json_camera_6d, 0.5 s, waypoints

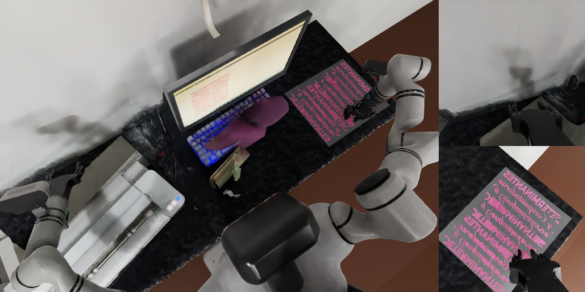R 496 -107 993, 0 30 95, 97 23 -7, 31. L -447 73 778, -26 -54 80, 95 -28 12, 64. Camera 934, 0 -30 -95
{"right": {"position": [0.496, -0.107, 0.993], "rotation": [0.244, -0.925, 0.290, 0.970, 0.233, -0.074], "gripper": 0.031}, "left": {"position": [-0.447, 0.073, 0.778], "rotation": [-0.157, -0.792, -0.590, 0.952, -0.281, 0.124], "gripper": 0.064}}

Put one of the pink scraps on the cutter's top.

{"right": {"position": [0.495, -0.105, 1.000], "rotation": [0.242, -0.926, 0.289, 0.970, 0.231, -0.072], "gripper": 0.030}, "left": {"position": [-0.447, 0.073, 0.778], "rotation": [-0.157, -0.792, -0.590, 0.952, -0.281, 0.124], "gripper": 0.064}}
